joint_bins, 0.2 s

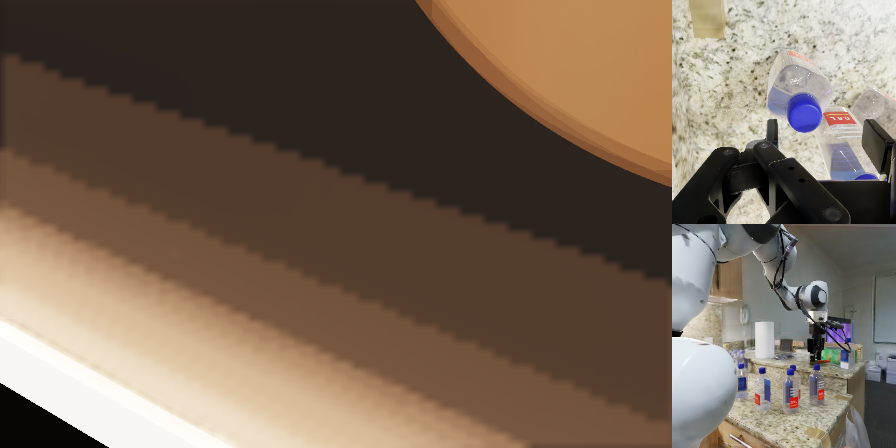R joints 18 18 -15 -98 7 114 -90, 634 56 210, -2 3 -100, -100 -2 2, 64. Camera -23 871 741, 40 -67 -63, -86 -51 0

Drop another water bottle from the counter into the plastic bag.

128 129 128 127 129 129 128 187
